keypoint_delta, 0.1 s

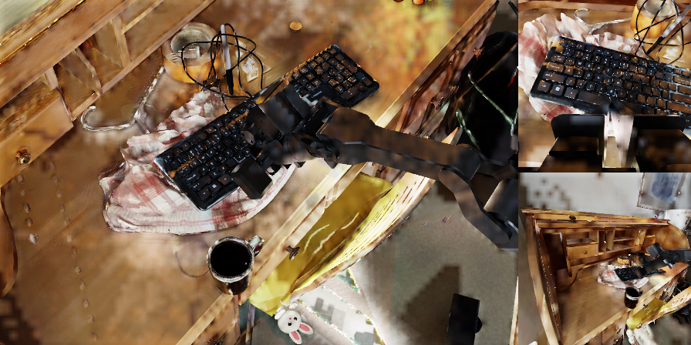R 0 986 629, -50 78 37, 59 -1 81, 0. Camera 1049, 0 86 51, 100 0 0

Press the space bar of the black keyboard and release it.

R500510500499498502500498502
